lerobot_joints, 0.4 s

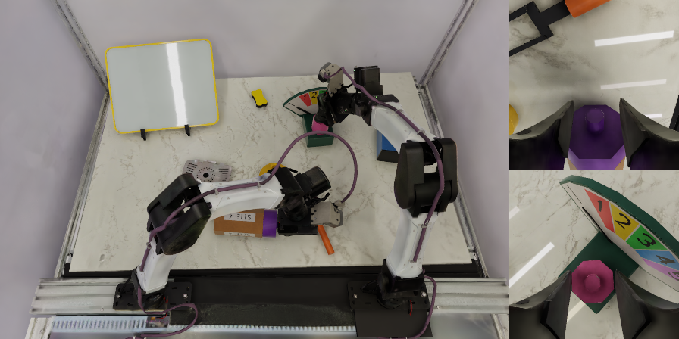R joints 6 115 89 -18 -31 -27, 507 -166 130, 55 60 -58, 74 -68 0, 45. L joints -63 116 86 -47 7 32, 183 -59 45, -2 -25 -97, -100 9 0, 48. Camera -165 11 963, 50 3 -87, 0 -100 -3
{"right_j1.pos": 6.0, "right_j2.pos": 114.9, "right_j3.pos": 88.8, "right_j4.pos": -17.7, "right_j5.pos": -30.9, "right_j6.pos": -27.1, "right_grip.pos": 52, "left_j1.pos": -63.0, "left_j2.pos": 116.5, "left_j3.pos": 86.4, "left_j4.pos": -47.0, "left_j5.pos": 7.1, "left_j6.pos": 31.9, "left_grip.pos": 56}

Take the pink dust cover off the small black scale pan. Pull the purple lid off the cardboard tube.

{"right_j1.pos": 5.6, "right_j2.pos": 114.9, "right_j3.pos": 88.1, "right_j4.pos": -17.9, "right_j5.pos": -31.2, "right_j6.pos": -27.1, "right_grip.pos": 51, "left_j1.pos": -62.4, "left_j2.pos": 116.5, "left_j3.pos": 86.8, "left_j4.pos": -47.4, "left_j5.pos": 7.1, "left_j6.pos": 32.0, "left_grip.pos": 56}
